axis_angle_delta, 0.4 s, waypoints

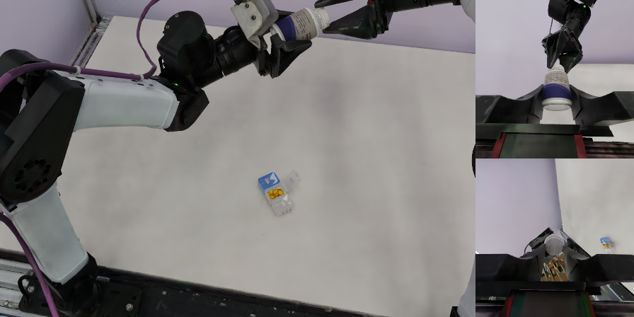R 448 -41 302, 19 88 -42, -16 -40 -90, 38. L 421 4 285, 54 -81 23, -75 -58 -30, 50. Camera -112 8 699, 54 10 -84, 17 -99 -1

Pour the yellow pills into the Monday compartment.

right position: 0.1 -0.3 0.0; rotation: -0.52 0.30 0.80 0.2; gripper: 0.0
left position: 0.1 -0.2 -0.2; rotation: 0.54 -0.81 0.22 18.2; gripper: 0.7
